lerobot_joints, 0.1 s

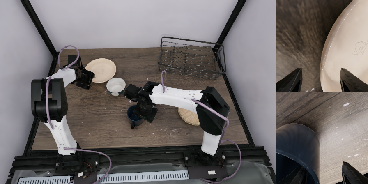R joints 55 107 79 -62 0 84, 194 -25 72, 0 0 -100, -49 -87 0, 42. L joints 3 112 74 -26 17 -64, 452 273 50, 43 -27 -86, 77 -39 51, 46. Camera -152 34 860, 54 -3 -84, -5 -100 1
{"right_j1.pos": 55.2, "right_j2.pos": 106.7, "right_j3.pos": 79.0, "right_j4.pos": -62.5, "right_j5.pos": -0.5, "right_j6.pos": 84.4, "right_grip.pos": 48, "left_j1.pos": 2.5, "left_j2.pos": 111.8, "left_j3.pos": 74.0, "left_j4.pos": -26.3, "left_j5.pos": 16.9, "left_j6.pos": -64.5, "left_grip.pos": 53}

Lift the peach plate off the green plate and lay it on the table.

{"right_j1.pos": 55.2, "right_j2.pos": 106.7, "right_j3.pos": 79.0, "right_j4.pos": -62.5, "right_j5.pos": -0.5, "right_j6.pos": 84.4, "right_grip.pos": 48, "left_j1.pos": 2.5, "left_j2.pos": 111.7, "left_j3.pos": 73.7, "left_j4.pos": -26.0, "left_j5.pos": 16.2, "left_j6.pos": -64.8, "left_grip.pos": 52}
